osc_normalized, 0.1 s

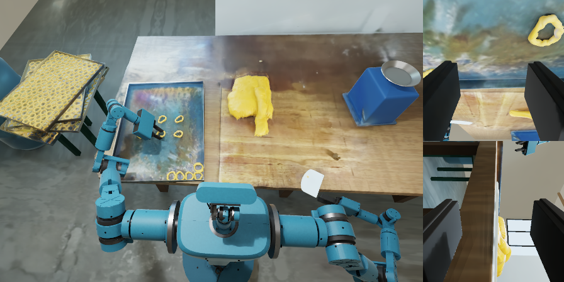R 233 -528 2, 39 92 -1, -1 2 100, 42. L 513 346 138, 2 -56 -83, 100 2 1, 39. Camera -148 23 1215, 50 3 -86, 4 -100 -1

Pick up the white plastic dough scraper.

[0.028, 0.063, 0.010, 0.002, -0.018, 0.000, 0.48, 0.000, 0.000, 0.000, 0.000, 0.000, 0.000, -0.09]
